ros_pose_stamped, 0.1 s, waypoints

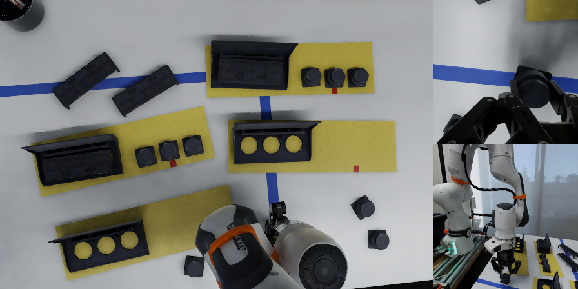R 303 -96 54, -1 -2 -100, 100 7 -1, 40. Camera 458 72 966, 5 -7 -100, -11 -99 6
pose: {position: {x: 0.3031, y: -0.0962, z: 0.0540}, orientation: {x: 0.682, y: 0.731, z: -0.012, w: 0.002}}
gripper: {position: 0.0400}

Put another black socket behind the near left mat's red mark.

pose: {position: {x: 0.3000, y: 0.0048, z: 0.0862}, orientation: {x: 0.610, y: 0.792, z: -0.016, w: -0.022}}
gripper: {position: 0.0005}
